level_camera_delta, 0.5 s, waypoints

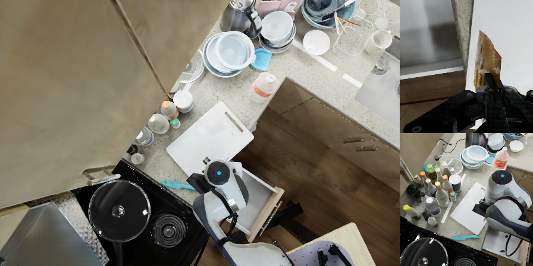R 66 1225 -55, 4 100 -2, -72 4 69, 2. Camera 1436, 0 100 8, 100 0 0

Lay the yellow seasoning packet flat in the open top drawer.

R655582389470481466498
